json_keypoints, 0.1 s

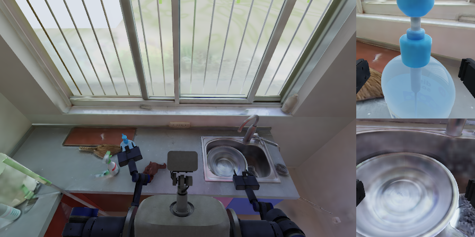R 436 -433 64, 93 0 -37, 1 -100 3, 82. L 539 396 226, 89 42 -17, 43 -90 -1, 71. Camera -97 4 1215, 68 2 -74, 2 -100 -1
{"right": {"points": [324.9, -432.6, 108.0, 436.1, -382.2, 62.3, 436.8, -484.0, 65.5]}, "left": {"points": [432.3, 345.2, 246.4, 558.5, 355.1, 225.5, 519.3, 437.2, 226.0]}}

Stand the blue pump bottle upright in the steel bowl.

{"right": {"points": [323.0, -433.6, 105.4, 434.1, -383.1, 59.3, 434.9, -485.0, 62.4]}, "left": {"points": [455.4, 357.1, 242.0, 579.5, 371.4, 221.1, 544.4, 444.9, 221.6]}}
